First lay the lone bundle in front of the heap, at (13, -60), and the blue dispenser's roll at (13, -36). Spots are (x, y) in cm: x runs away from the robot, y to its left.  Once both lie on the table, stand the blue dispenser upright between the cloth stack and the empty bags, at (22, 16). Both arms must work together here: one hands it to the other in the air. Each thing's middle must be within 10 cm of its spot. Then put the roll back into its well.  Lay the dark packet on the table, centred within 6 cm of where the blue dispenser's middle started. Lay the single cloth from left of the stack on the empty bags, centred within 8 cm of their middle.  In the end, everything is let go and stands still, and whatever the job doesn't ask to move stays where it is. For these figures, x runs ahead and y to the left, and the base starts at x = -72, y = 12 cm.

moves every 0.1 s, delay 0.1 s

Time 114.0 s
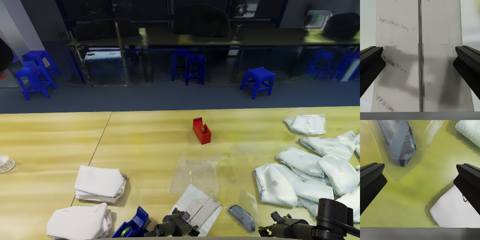C541 R594712316499592538592486536075e656608257 L510736329540583539570500429076e424636256 E500541

L493491493
L494489493
L494489494
L494489494
L494489494
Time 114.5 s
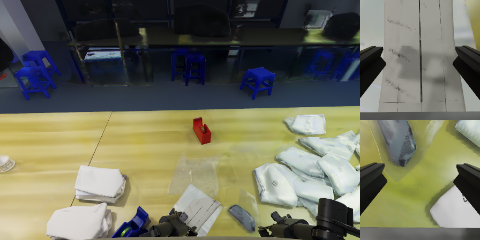C541 R594712316499592538592486536075e656608257 L507730325540583539570500429076e417639252 E500541

L496495496e500502489
L497493497e501502488
L496490495
L495489494
L494490494
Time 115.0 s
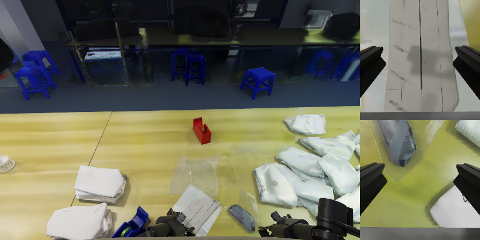C541 R594712316499592538592486536075e656608257 L504725323540583539570500429076e414640247 E500541

L494488494
L494489494
L494490494e499501487
L494489494e500501485
L496494495
